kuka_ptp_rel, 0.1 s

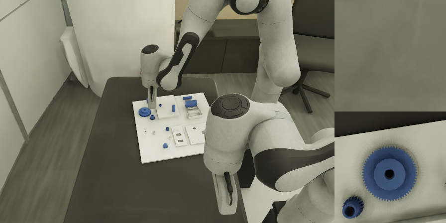R joints -3 21 -5 -136 2 157 36, 497 -327 89, 0 -2 -100, -1 -100 2, 49. L joints -1 -37 -1 -160 1 119 44, 318 245 304, -6 3 -100, -1 -100 -3, 77. Camera 469 584 919, -3 -71 -71, -100 4 0

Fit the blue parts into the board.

R: PTP_REL {A1 0.02, A2 0.01, A3 0.00, A4 0.01, A5 0.10, A6 0.01, A7 -0.07}
R: GRIP(49.1)
